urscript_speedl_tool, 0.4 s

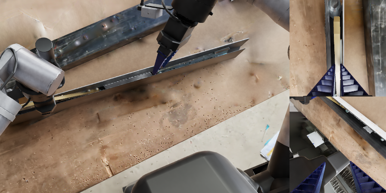R 39 656 204, -44 71 -55, 44 71 55, 60. L -314 805 140, -28 95 -9, -30 0 95, 13. Camera 891, 0 98 18, 100 0 0

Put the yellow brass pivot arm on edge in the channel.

speedl(in_tool([0.000, 0.000, 0.000, 0.00, 0.00, 0.00]), a=5) # right
rq_move(108) # right
speedl(in_tool([0.018, -0.003, -0.052, 0.01, 0.00, -0.01]), a=5) # left
rq_move(191) # left
